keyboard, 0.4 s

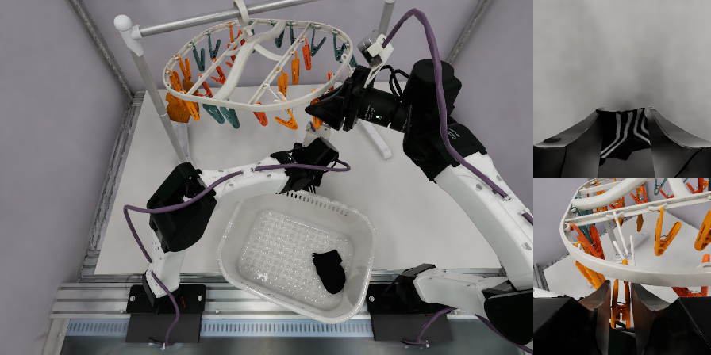R 77 453 418, -87 5 50, 49 24 84, 15. L 80 764 452, 19 70 69, 95 5 -31, 40. Camera 856, -4 87 49, 100 4 0

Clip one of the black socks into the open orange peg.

R> x15 L> a6 r22 s17 i15 e1 l4 x10
